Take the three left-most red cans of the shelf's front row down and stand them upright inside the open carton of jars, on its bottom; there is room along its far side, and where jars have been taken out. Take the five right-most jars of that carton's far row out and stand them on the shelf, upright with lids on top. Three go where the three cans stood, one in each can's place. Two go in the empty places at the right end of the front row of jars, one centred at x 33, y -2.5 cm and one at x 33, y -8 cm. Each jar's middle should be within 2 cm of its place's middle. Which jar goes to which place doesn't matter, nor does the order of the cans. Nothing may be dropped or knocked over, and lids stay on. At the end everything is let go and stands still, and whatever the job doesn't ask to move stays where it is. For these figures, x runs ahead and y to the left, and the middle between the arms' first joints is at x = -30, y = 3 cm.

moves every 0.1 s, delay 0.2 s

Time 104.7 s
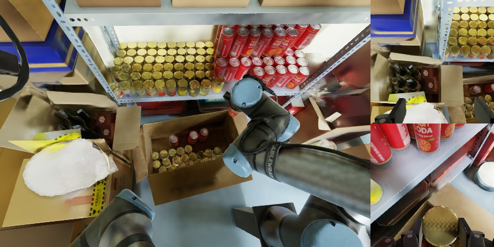C565 R568650342533585540578500437050 L419560301495587549600501510087

R521492588500495501490
R529494587500495500490
R526497563501497499490
R514499531
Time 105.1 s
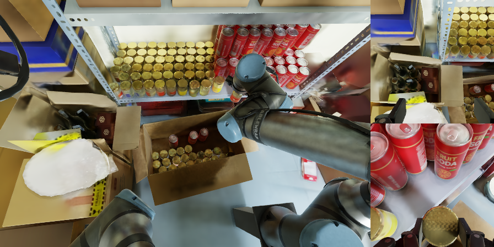C565 R571648361530586541580500440050 L419560301495587549600501510087

R504501508
hold
hold
hold
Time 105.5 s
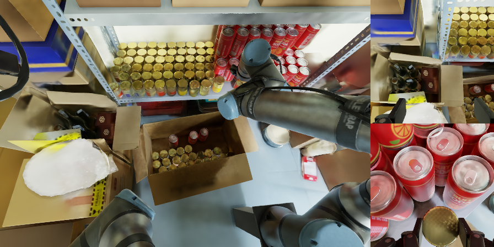C565 R578647377530585542582500442050 L419560301495587549600501510087

R504502504
R507503507
R507503507
R504505506
R503507505
R504508505
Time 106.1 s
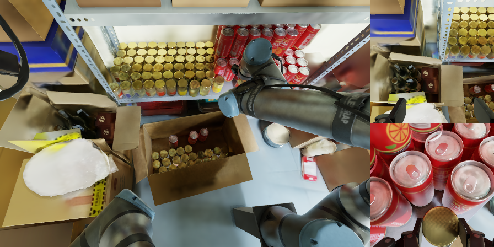C565 R580648379530585542582500442050 L419560301495587549600501510087

R503506503
R501505501
R499503500
hold
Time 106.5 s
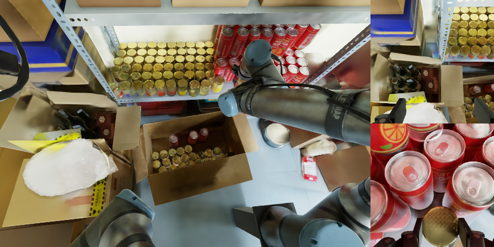C565 R581651380530585542582500442050 L419560301495587549600501510087

R500501499499500500514
R500500499499500500506
R500500499499500500506
hold
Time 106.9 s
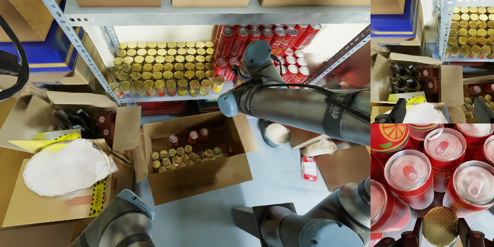C565 R581651380530586542582500442053 L419560301495587549600501510087

R500497500
R500494500
R500488500
R500485500
